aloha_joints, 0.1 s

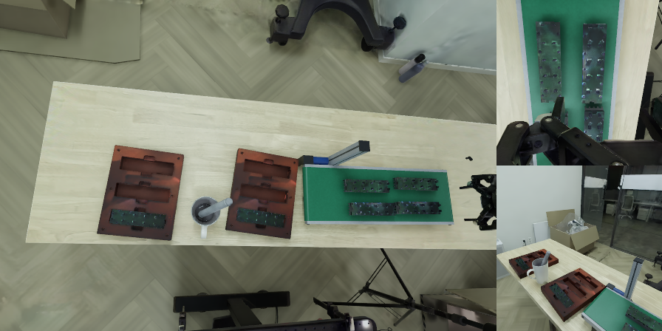R joints -48 47 -2 -66 2 114 -138, 500 -574 251, -1 0 -100, -100 2 1, 88. Camera 454 204 1004, 20 -18 -96, -3 -98 18
[-0.832, 0.827, -0.033, -1.155, 0.031, 1.986, -2.411, 1.00]

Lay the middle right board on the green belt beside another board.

done
